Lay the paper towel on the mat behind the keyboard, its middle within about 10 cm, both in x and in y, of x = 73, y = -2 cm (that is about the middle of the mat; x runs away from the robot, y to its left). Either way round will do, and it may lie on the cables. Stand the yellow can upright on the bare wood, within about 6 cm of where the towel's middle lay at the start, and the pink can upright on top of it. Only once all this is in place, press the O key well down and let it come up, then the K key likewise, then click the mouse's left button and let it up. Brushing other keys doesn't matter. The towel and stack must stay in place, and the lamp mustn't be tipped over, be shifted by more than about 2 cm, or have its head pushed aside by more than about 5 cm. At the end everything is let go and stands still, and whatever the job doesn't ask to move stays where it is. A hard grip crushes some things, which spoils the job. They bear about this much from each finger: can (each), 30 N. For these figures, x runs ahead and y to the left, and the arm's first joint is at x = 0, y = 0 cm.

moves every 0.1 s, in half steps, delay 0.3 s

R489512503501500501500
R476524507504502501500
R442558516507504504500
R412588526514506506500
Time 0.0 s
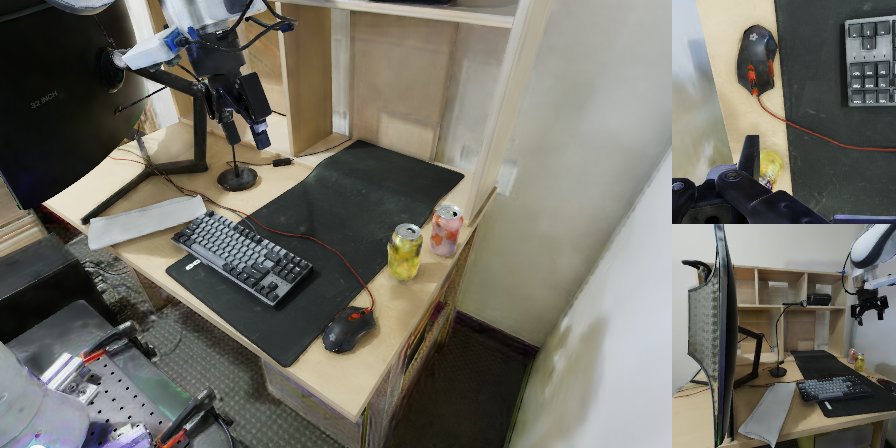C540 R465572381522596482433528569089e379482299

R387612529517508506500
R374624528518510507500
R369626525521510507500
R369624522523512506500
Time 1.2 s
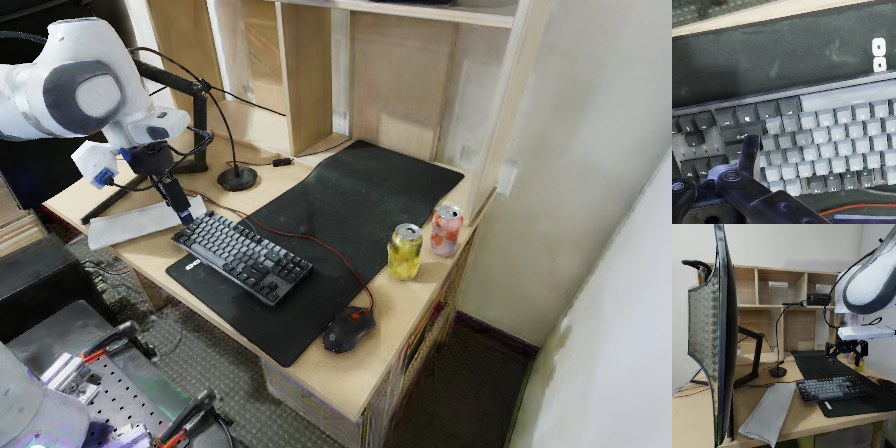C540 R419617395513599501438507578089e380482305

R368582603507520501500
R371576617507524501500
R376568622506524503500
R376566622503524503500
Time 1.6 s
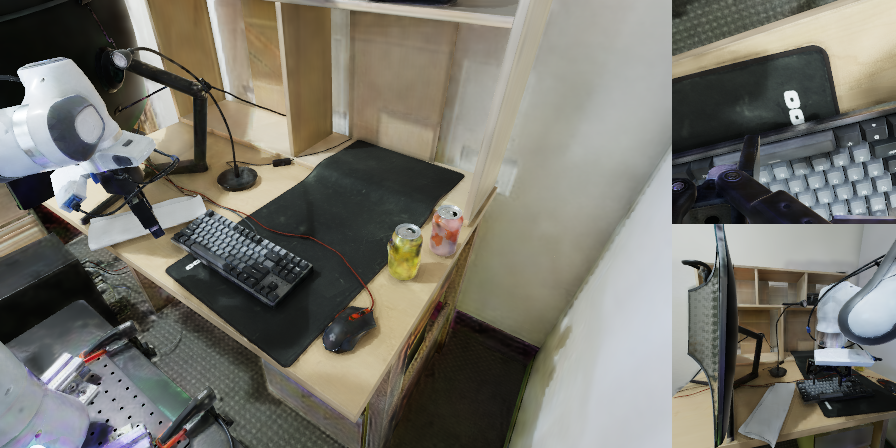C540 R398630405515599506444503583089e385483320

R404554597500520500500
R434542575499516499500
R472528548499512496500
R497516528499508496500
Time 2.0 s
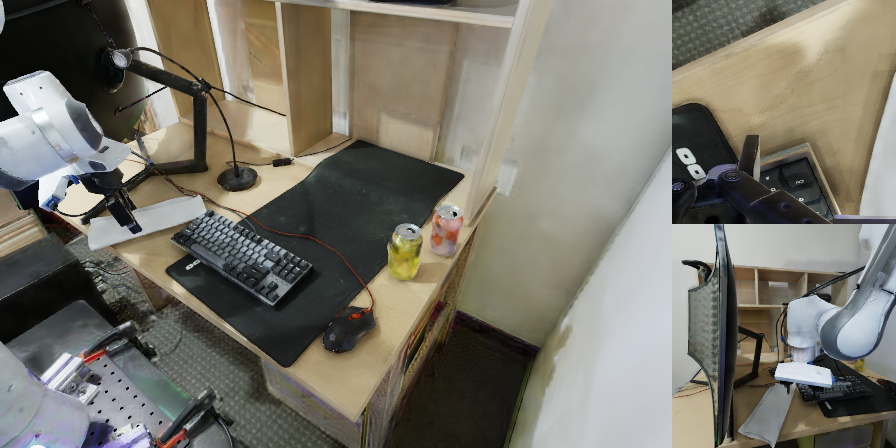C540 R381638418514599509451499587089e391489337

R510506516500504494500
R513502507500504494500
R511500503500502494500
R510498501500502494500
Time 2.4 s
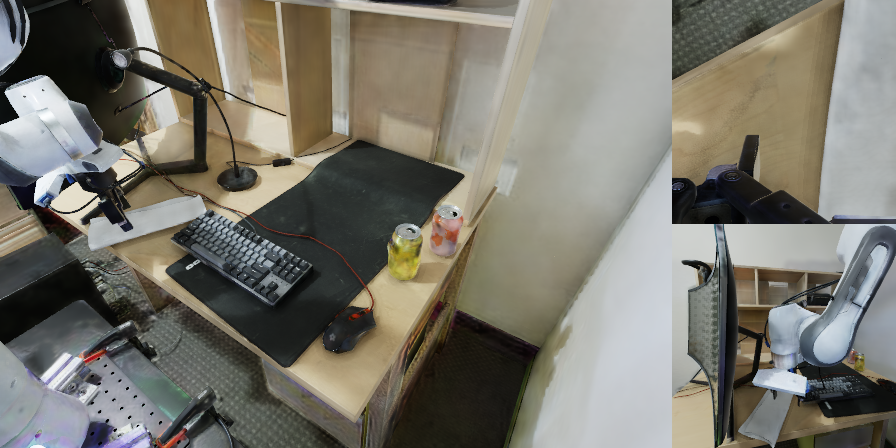C540 R371643427513599508456499590089e393495348

R507498501
R504498501
hold
hold
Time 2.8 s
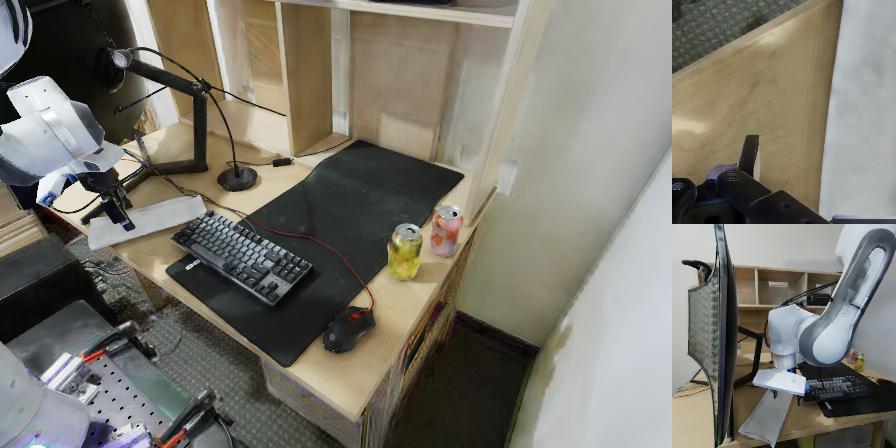C540 R372643428514599508457499590089e393495348

hold
hold
R507510504500500500461
R513518510500500500461
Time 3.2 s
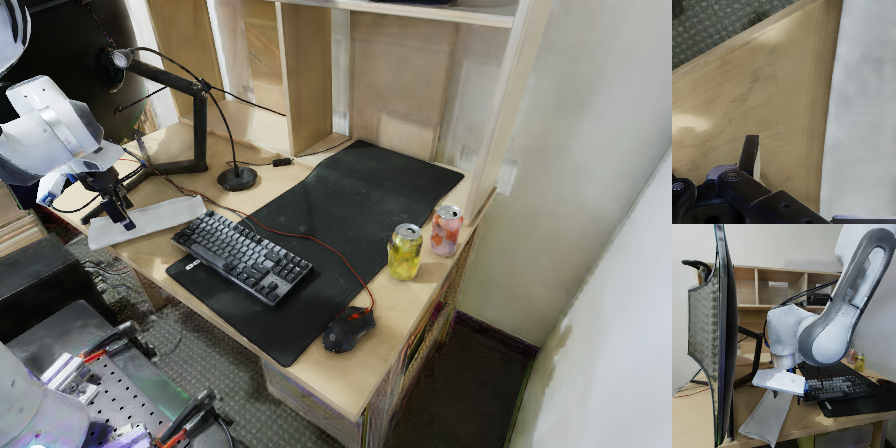C540 R372643428516598508458500591089e393495348

R523542522500500500464
R531564534499500501474
R526576534499500504483
R514582531500500506493
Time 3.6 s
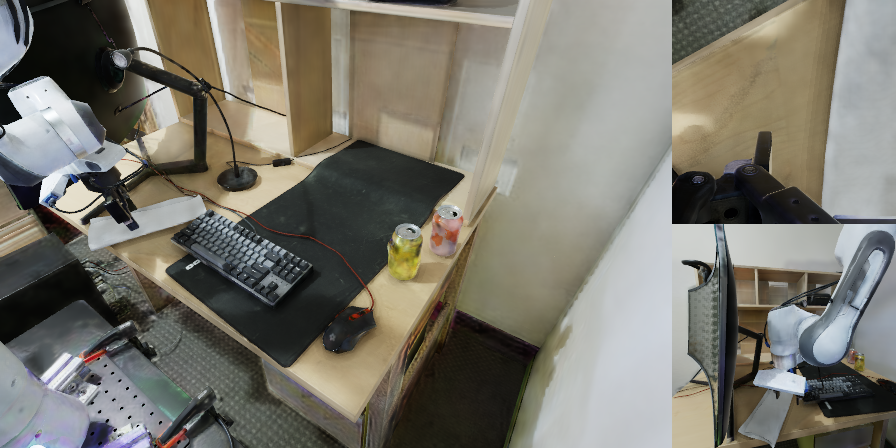C540 R374644428517598508457500590072e393496350

R499572524501500507500
R489558517501500507500
R485536513501500507500
R483518511503498506500
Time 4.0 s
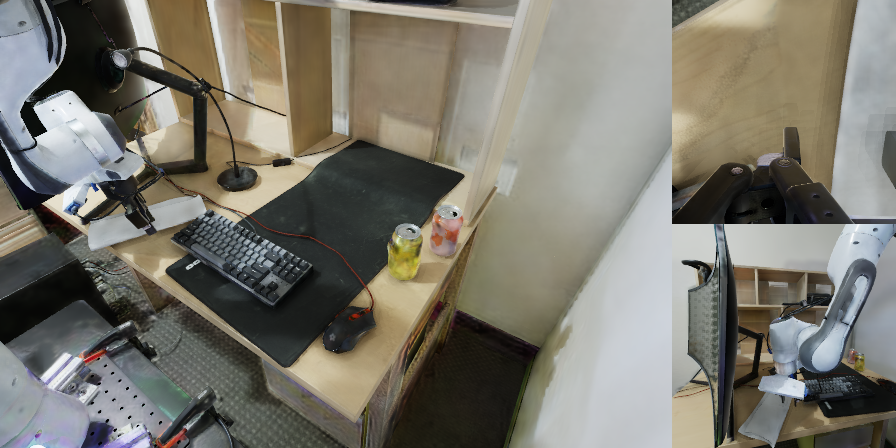C540 R380653431519598506458502591050e395501356

R484514510503498506460
R484514507501500507460
R487516504501500507460
R490518496501500507462
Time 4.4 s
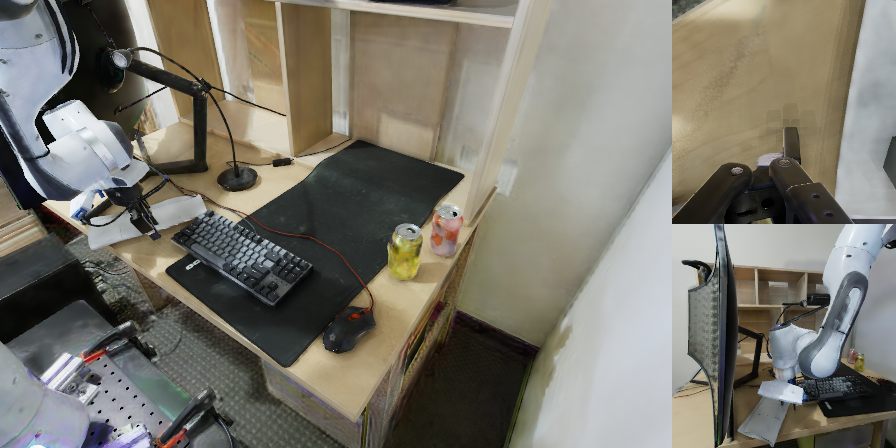C540 R380657433519598506458502591049e396504360

R493520490500500506471
R493516490499500504480
R490512496500500506489
R489512497500500506491
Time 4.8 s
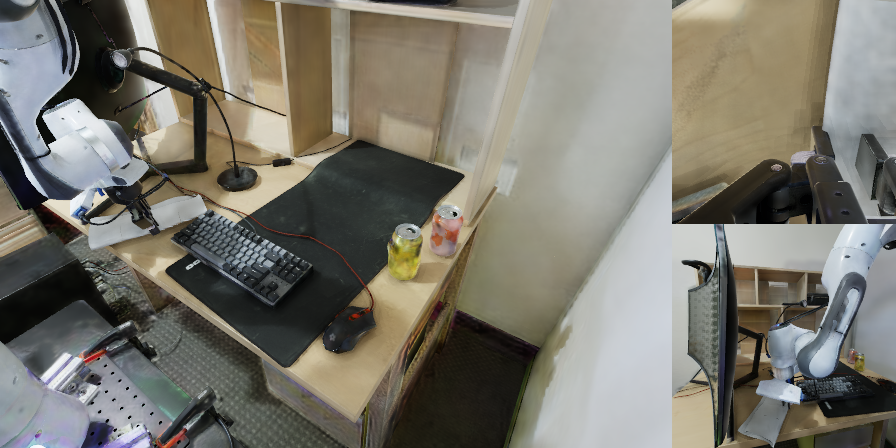C540 R380657434518598507458501591016e396505360

R489512497500500506491
R489512497500500506491
R489512497500500506491
R489512497500500506491
R489512497500500506491
R489512497500500506491
R489512497500500506491
R489512497500500506491
R489512497500500506491
R489512497500500506491
R489512497500500506491
R489512497500500506491
R489512497500500506491
R489512497500500506491
R489512497500500506491
R489512497500500506491
R489512497500500506491
R489512497500500506491
R489512497500500506491
R487494490500500506491
R486478483500500506491
R483434463500500506491
R481394445500500506491
R490354417
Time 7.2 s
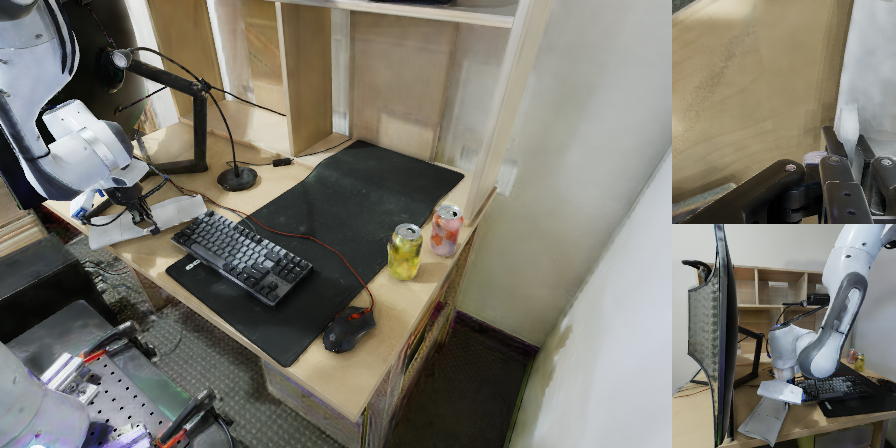C540 R380657434518598507458501591009e396504359

R511328395
R532316371
R546318354500496492491
R578332355500486489491
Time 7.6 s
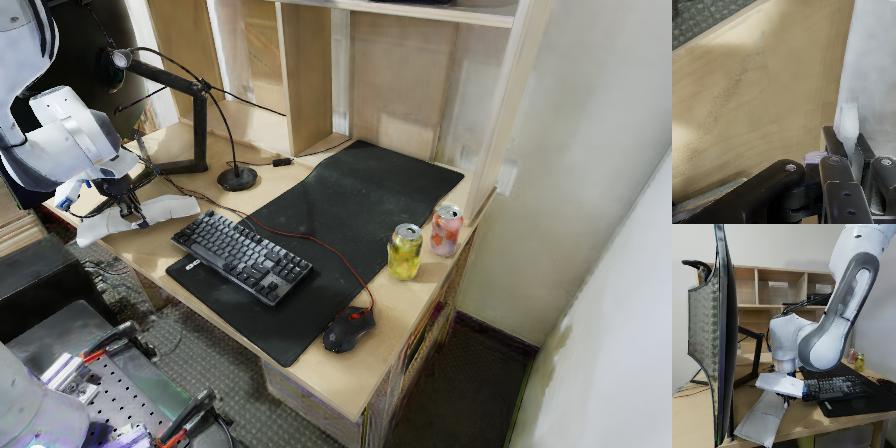C540 R375646430513599507459499591009e394497350

R605346362503476489491
R645378393504462490491
R668406418504452493491
R679440447501446496491
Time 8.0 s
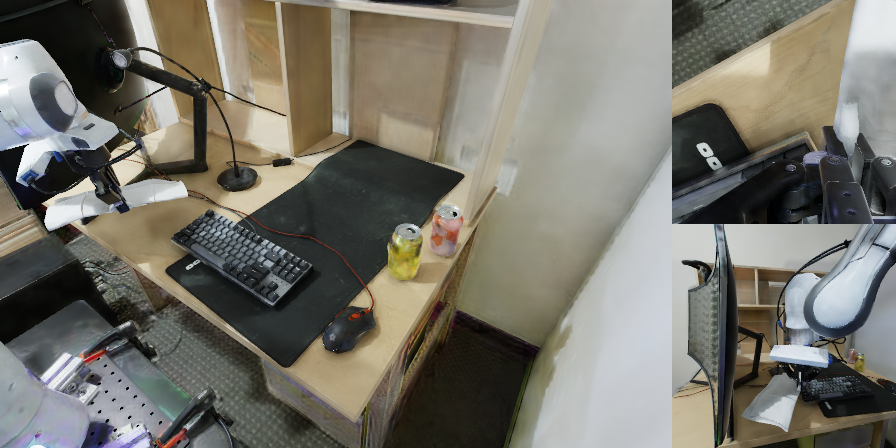C540 R380623415512599506457500590009e384484323

R678466468500440500491
R674484492499436501491
R675494513501432501491
R673504544503428500491
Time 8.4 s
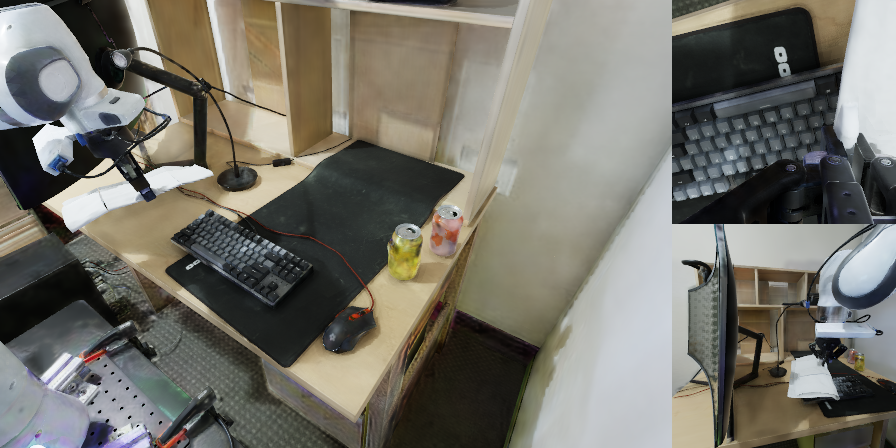C540 R405609406514598511438500578009e378482302

R670512567501426501491
R665522592501424501491
R660528611501422501491
R649536631500420500491
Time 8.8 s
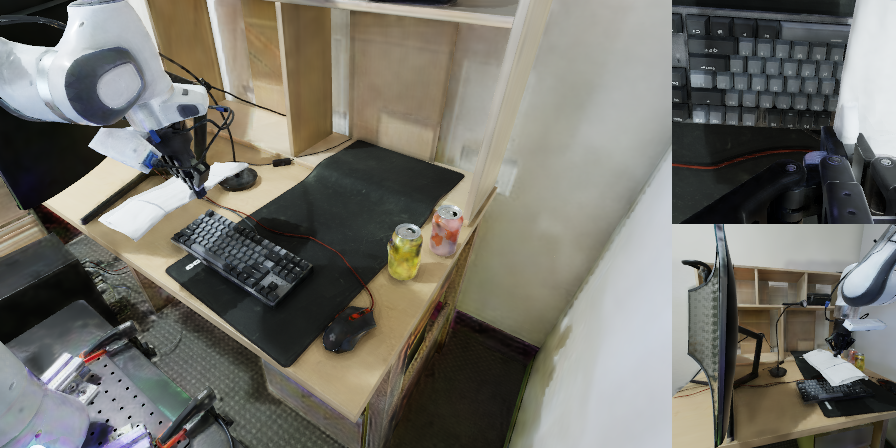C540 R432608406510599514416501553009e386482305

R641542642500420500491
R631546649499420501491
R627548653499422504491
R624548639500436506491
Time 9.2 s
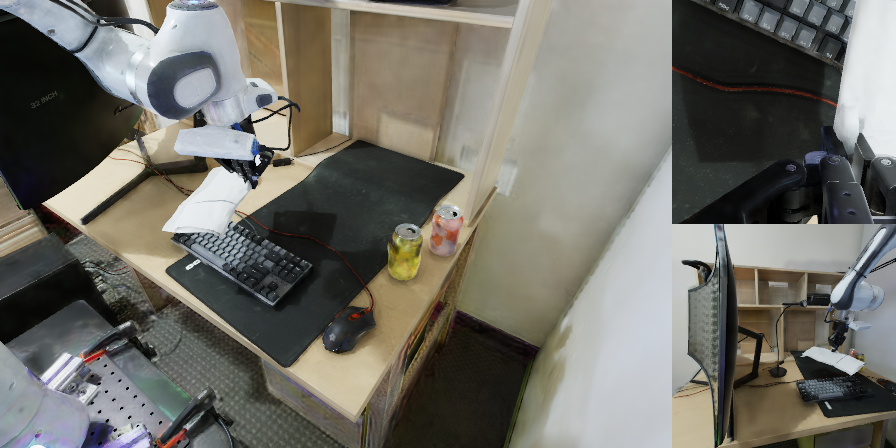C540 R456611419505598517402501518009e398485323

R624548625501450507491
R619548601503468508491
R616548581506480508491
R605554567506488508491
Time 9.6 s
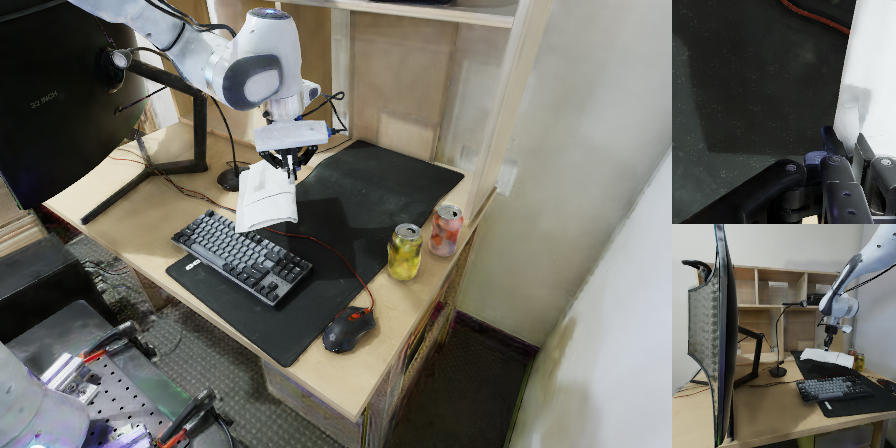C540 R475618436500599515401503484009e411497344

R594562559506492508491
R577570553509494508491
R565574551509494508491
R551574545509494508491
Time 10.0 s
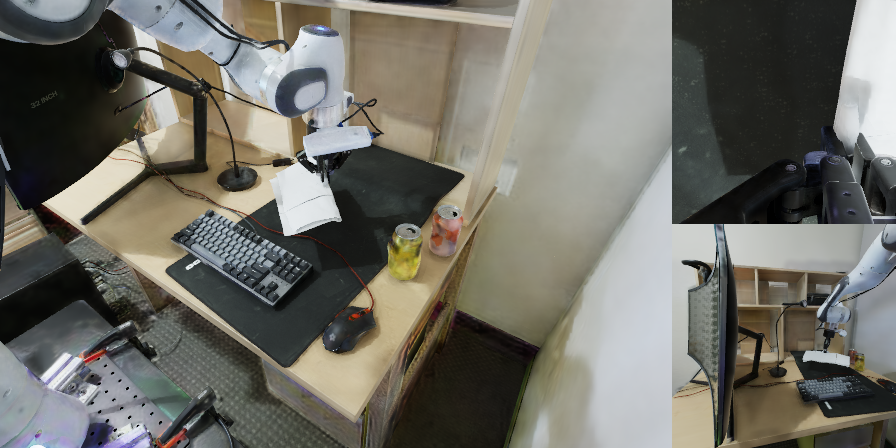C540 R493628445499599513403502475009e423511355

R544570541509494508491
R536566538509496508491
R530562535509496508491
R524552532509496508491
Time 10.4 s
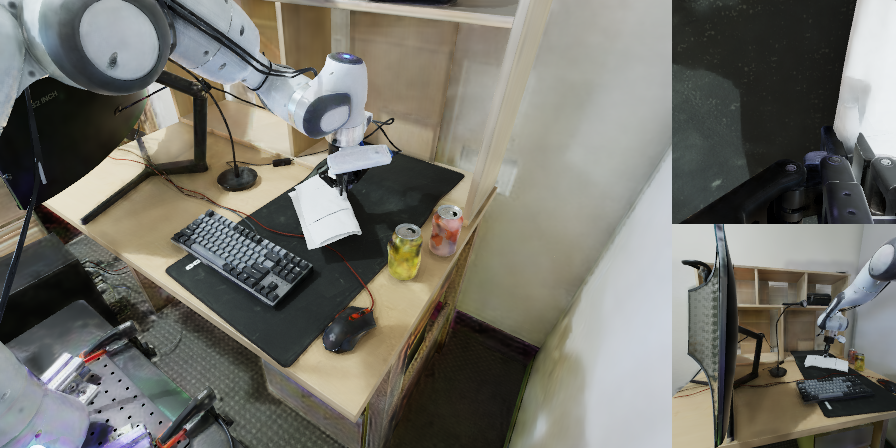C540 R503641448499599513403502474009e431525360

R521542530509496508491
R516520527509496508491
R509502523510496507491
R504490521510496507540
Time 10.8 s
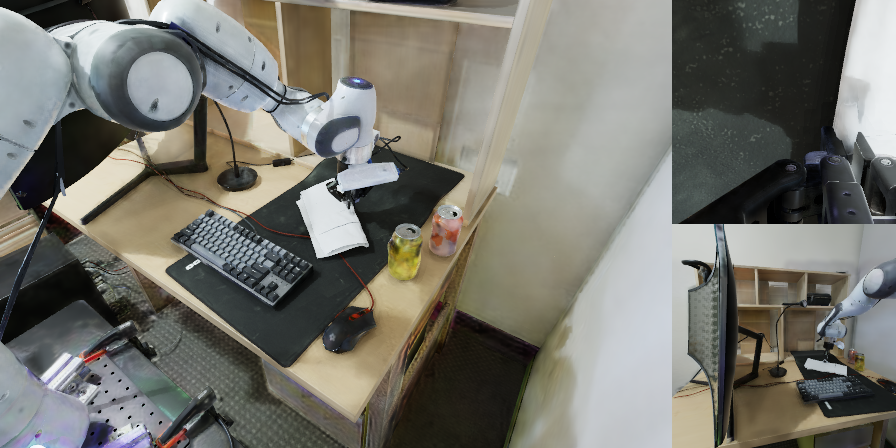C540 R508653450498599513404502474009e435535363

R500490517509498506540
R497492514507498507540
R496492513507498507531
R494492511507498507522
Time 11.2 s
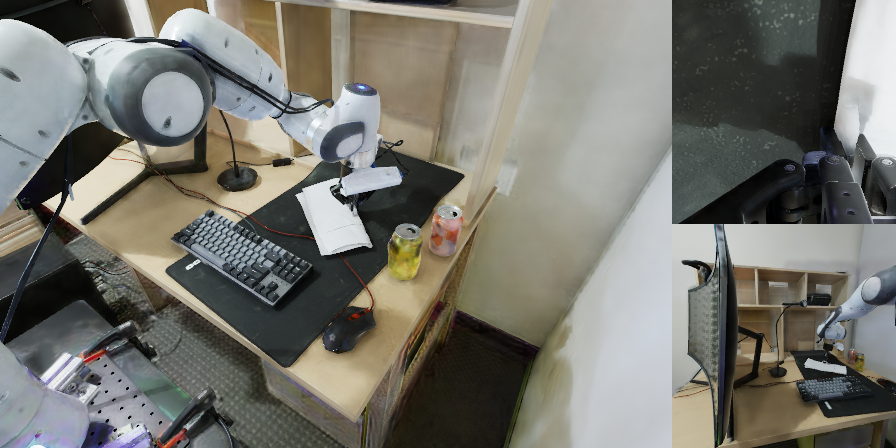C540 R510655451498599513404502473010e437540364

R496492507506498506513
R497492503
R499494501
R497496500
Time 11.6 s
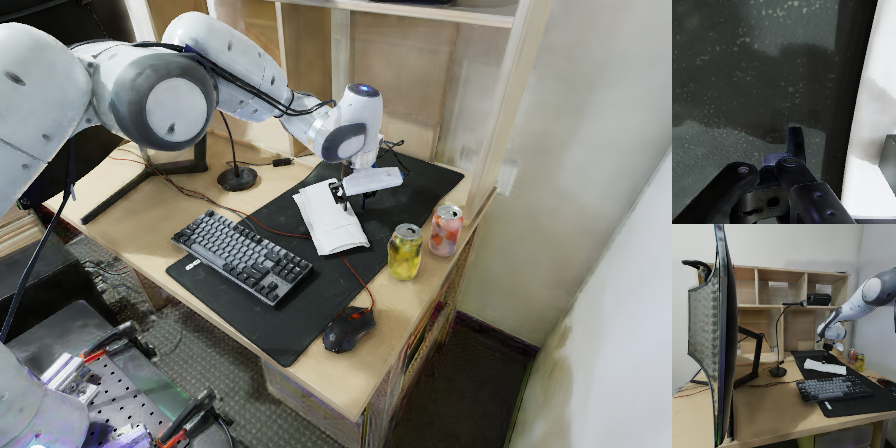C540 R510655453496599516404501473048e438541363

hold
hold
hold
hold
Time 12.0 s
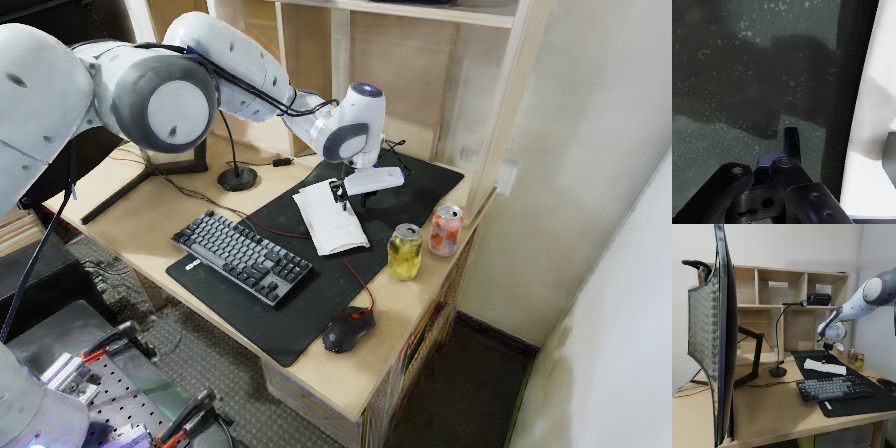C540 R510655453495598517404500472050e438541363

hold
hold
hold
hold
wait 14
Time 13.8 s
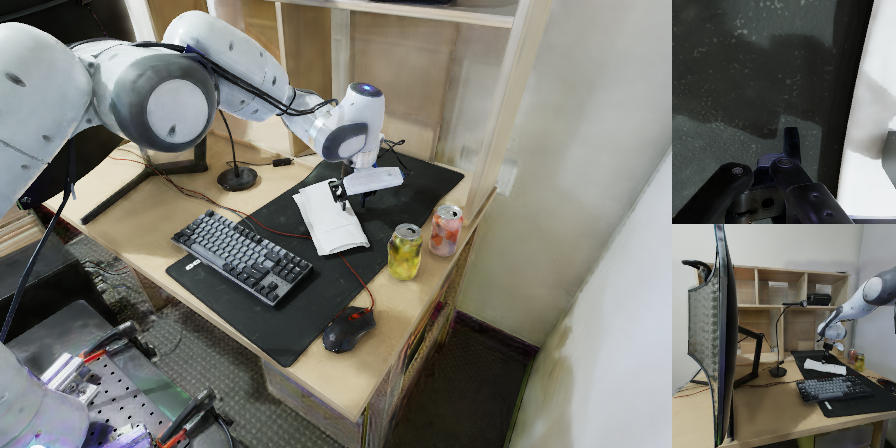C540 R509654453495598517404500472050e438540363

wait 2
R501484499499500499539
R501468496500500500539
R503426486500508500537
R503390475499514501527
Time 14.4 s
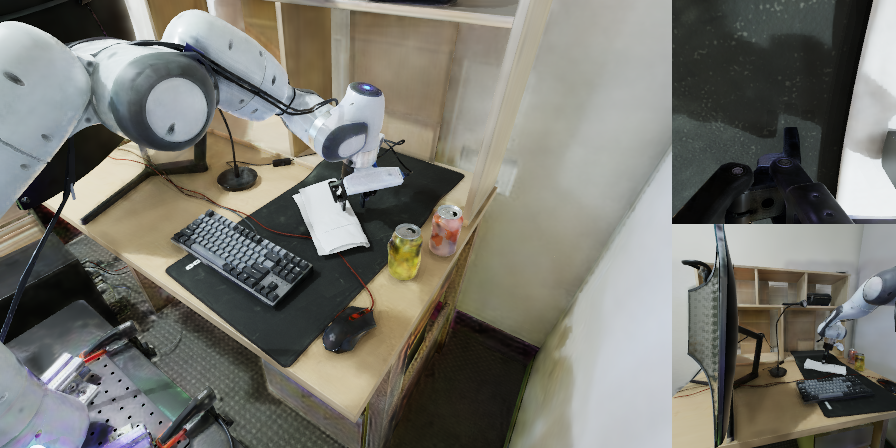C540 R509654453495598517404500472050e438540363

R505380460499534501518
R505382449497550503510
R504408439497564503500
R504434436499572504500
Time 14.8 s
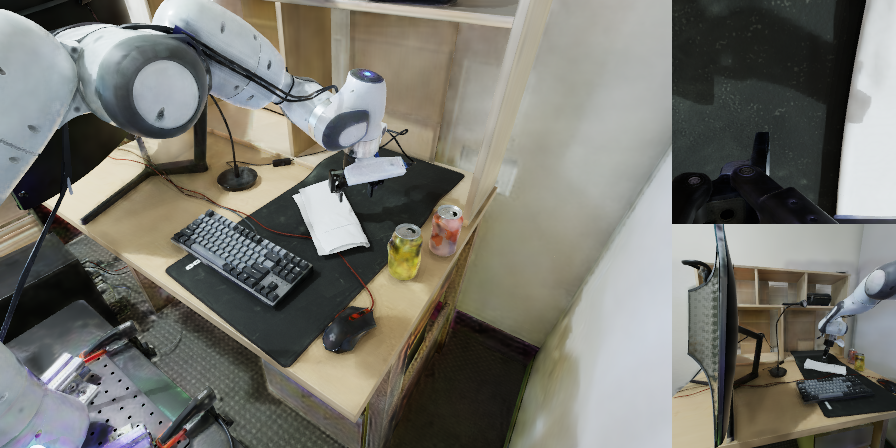C540 R511645452497598518403501476083e436534361

R505450438500578503500
R511456443501580501500
R514456449501580499500
R515454453503580497500
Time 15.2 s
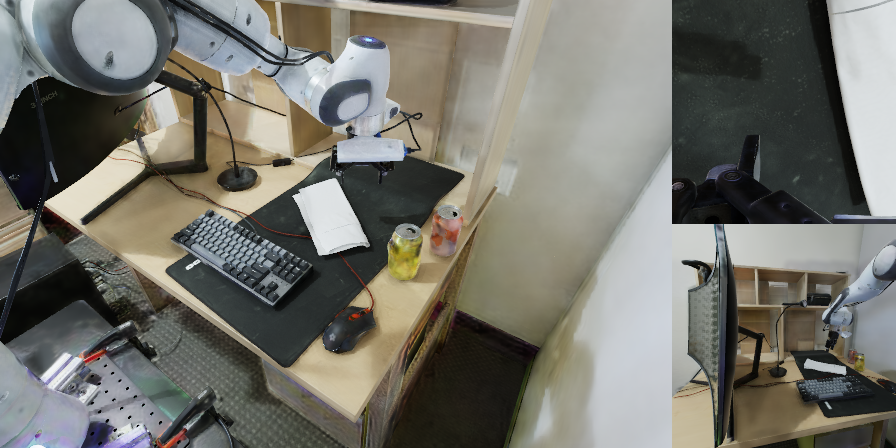C540 R514630444501599517400500507089e432521357

R517452455503580497500
R518452453503580497500
R526456433503576497500
R536458412503570497500
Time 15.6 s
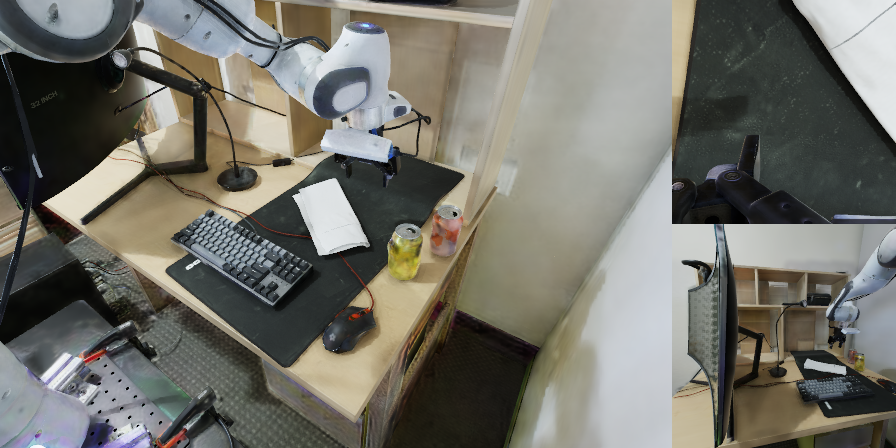C540 R517623434507599514411500546089e427514354

R547470384503550497500
R554478365501534496500
R556486361503518497500
R554492365503510497500
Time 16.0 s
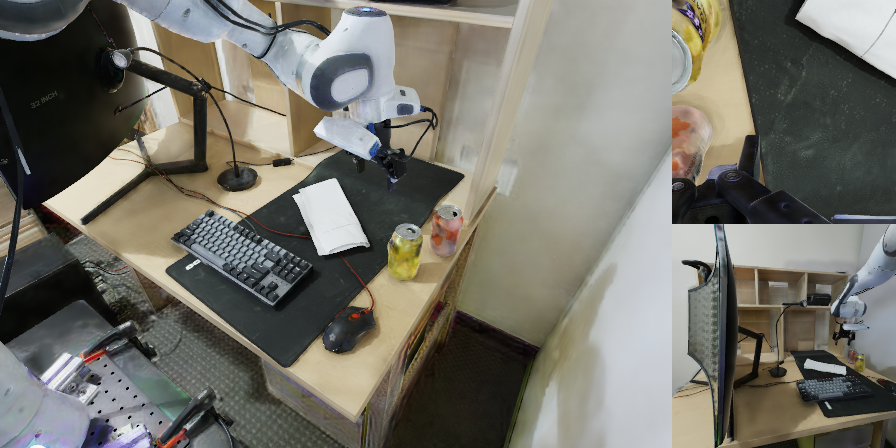C540 R522616422511599510435500576089e424508351

R543494399
R532496433504496496500
R517496477504494496500
R509496506503494494500
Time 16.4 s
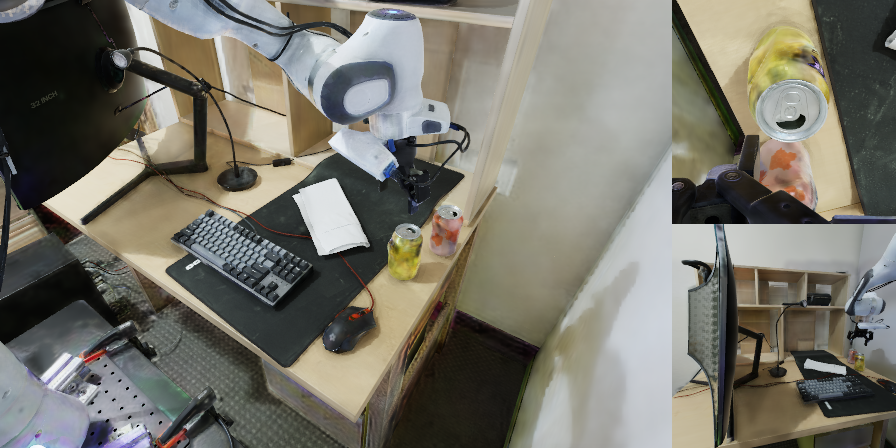C540 R530614401512599508445500584089e424503344

R507496521503494494500
R509498523503494494500
R510498521503494494500
R510498521503494494500
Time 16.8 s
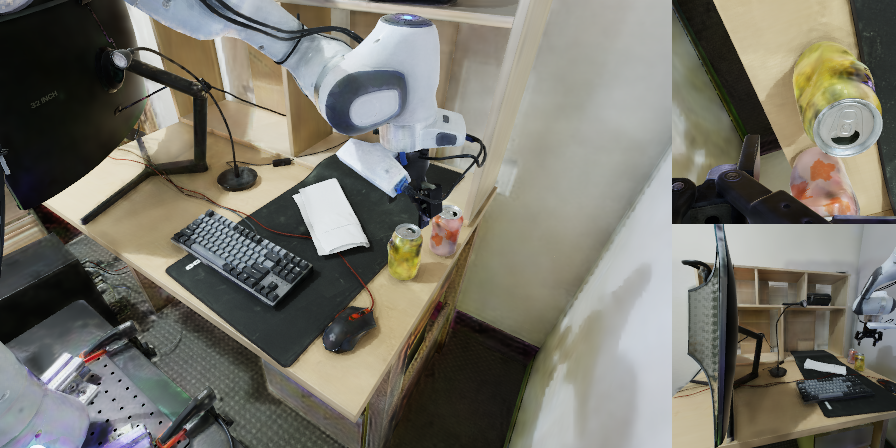C540 R533614390512599508446500584089e425501340

R507498518501496496500
R506500511
R507502504
R507502499
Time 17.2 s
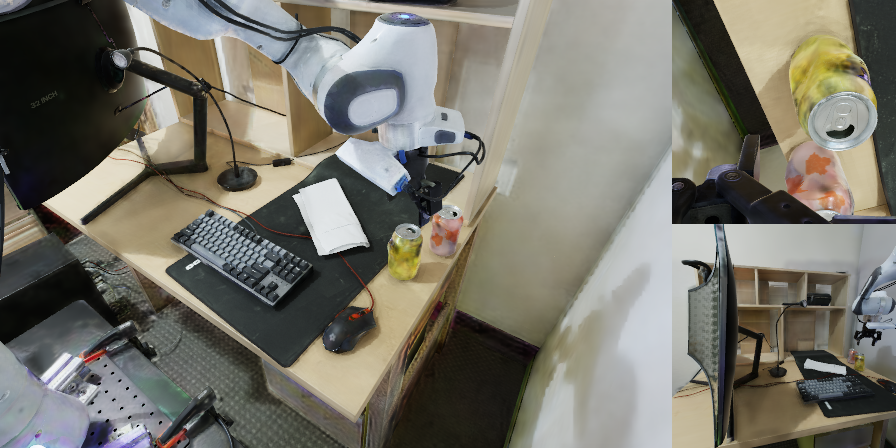C540 R533613392514599509445500583089e425501340

R507502499
R507502499
R506502500
R506502500
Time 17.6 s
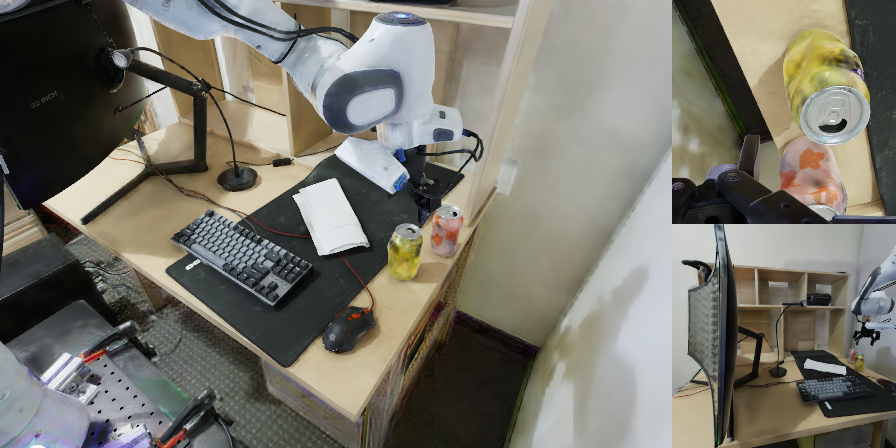C540 R533613393514599510444500583089e425501340

R504500501
R504500501
R504502501
R503502500
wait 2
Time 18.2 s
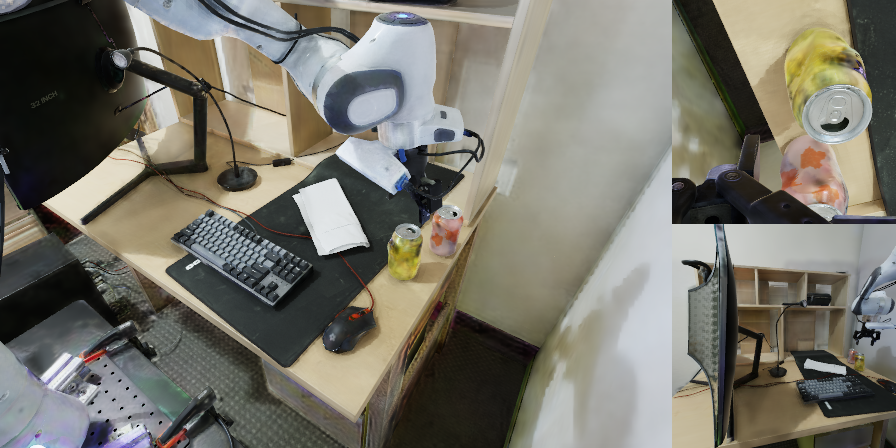C540 R533613393514599510444500583089e425501340

hold
hold
hold
R499518504
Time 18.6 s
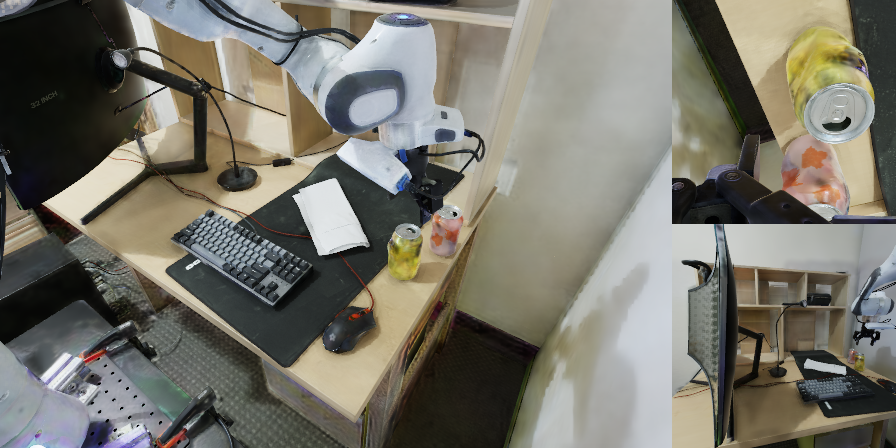C540 R534613393515599509444501583089e426502341

R499536510
R502566516501500501500
R507588521
R514598523
R520598523
R521584521
R521570518507502499500
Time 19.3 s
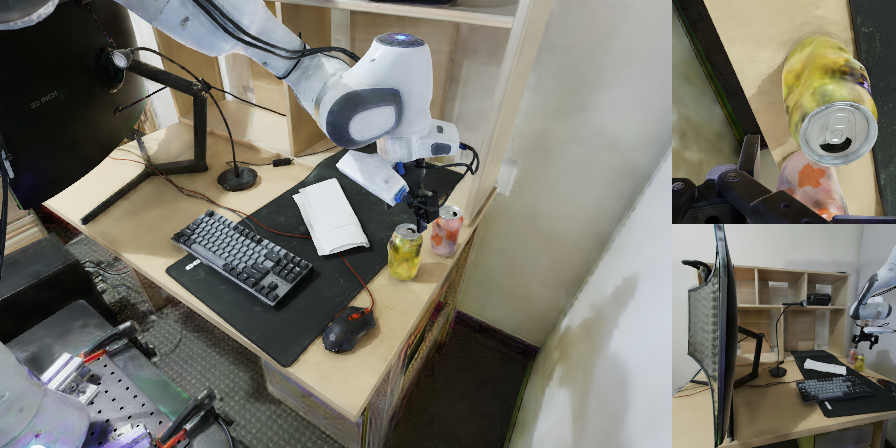C540 R533620394514599508443501582089e427504343

R518542515507500499500
R513520513507500499500
R509504511506500500476
R504496510506500500476
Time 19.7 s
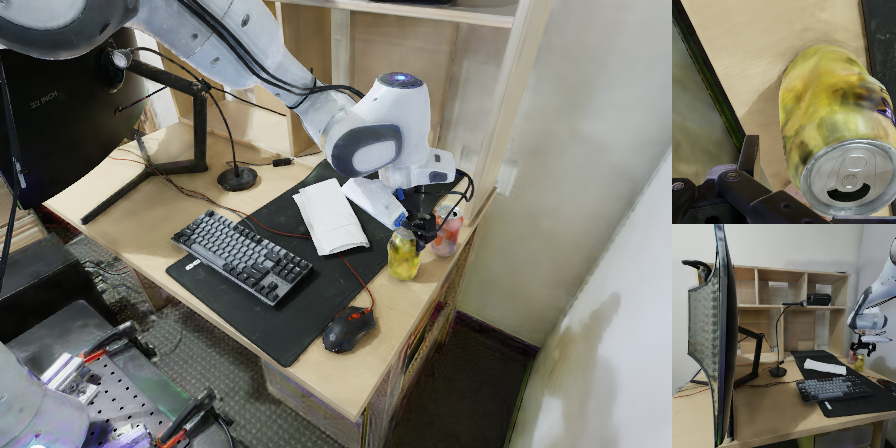C540 R535635396514599507444501583089e433512347

R501496510506500500478
R499498507506500500488
R499500504
hold
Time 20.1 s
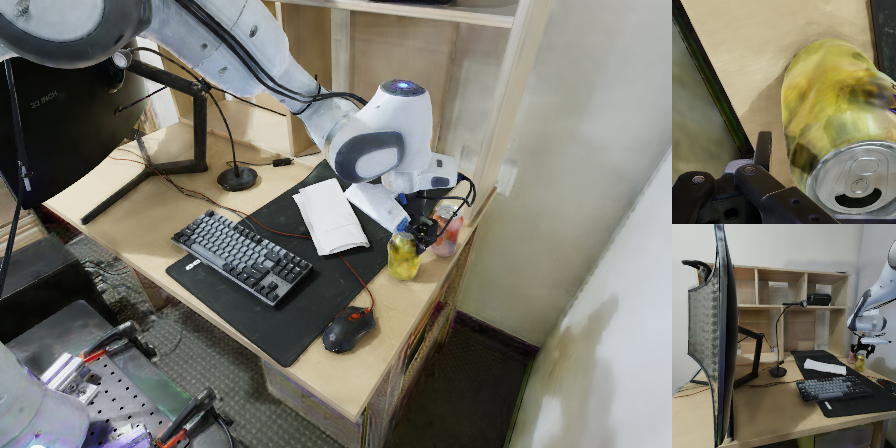C540 R537637397514599508444501583072e435514348

hold
hold
hold
hold
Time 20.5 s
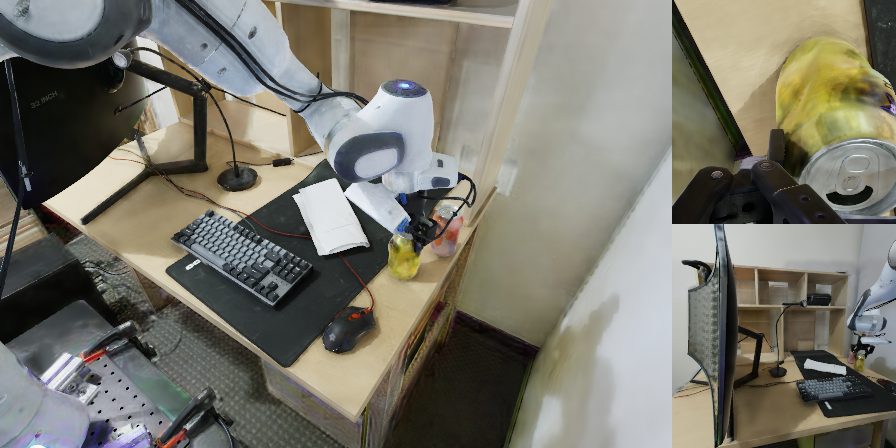C540 R537637398514599510444499583065e435514348

hold
R496500499
R494486497
R493472496
R489438494
R486406492
R483400489
R476408482494500503500
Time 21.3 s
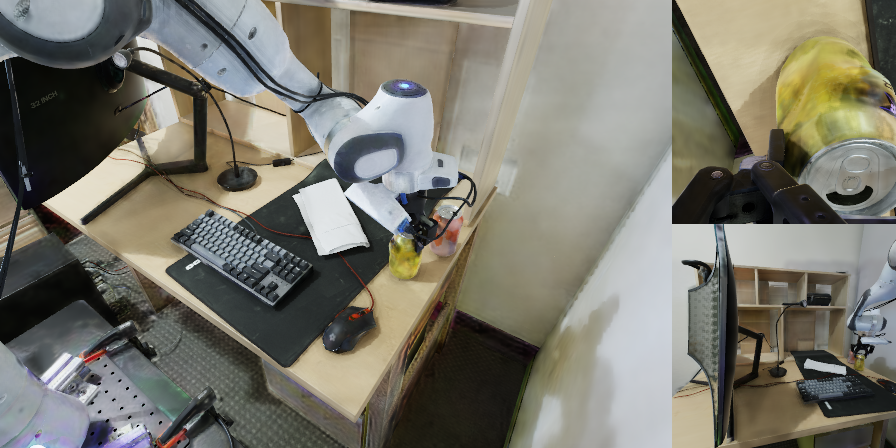C540 R537636398515598511444499583065e434513347

R473438479493500504500
R476466479492500506500
R479484479492502506500
R483492480490502504500
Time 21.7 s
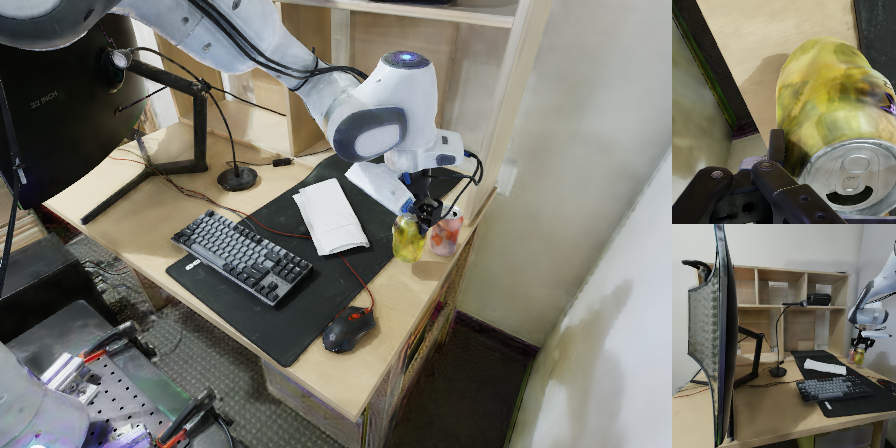C540 R538624399516598514443498582065e432509345

R484492482492502503500
R486490483492502503500
R487488487494502503500
R490488490
